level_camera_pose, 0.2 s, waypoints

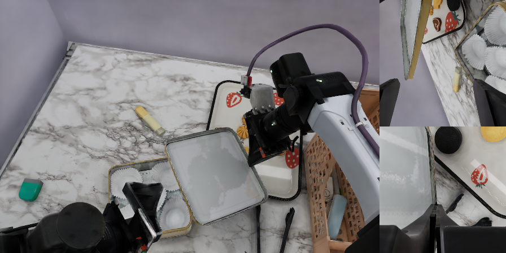R 138 609 304, -42 90 11, 84 35 41, 2. L -73 541 172, 72 56 40, -42 82 -39, 80. Camera 752, 0 84 54, 100 0 0
R535652326458590511584535541002 L482635293572556540458582461080

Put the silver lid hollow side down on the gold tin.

R533651324451587507580542543000 L486631296578546543456589486060
